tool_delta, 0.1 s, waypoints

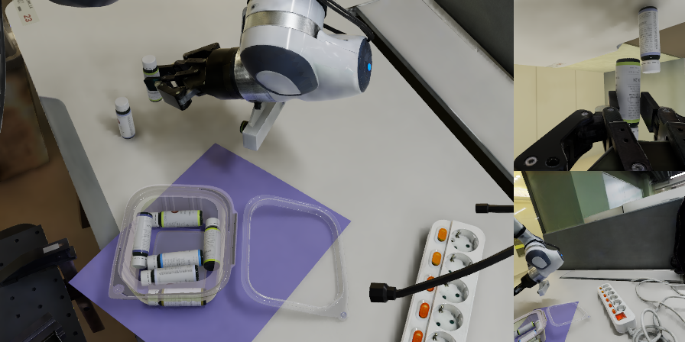R -151 748 789, -84 41 36, -41 -5 -91, 23. Camera 864, 0 78 63, 100 0 0

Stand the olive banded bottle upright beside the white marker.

R530493520497496496477
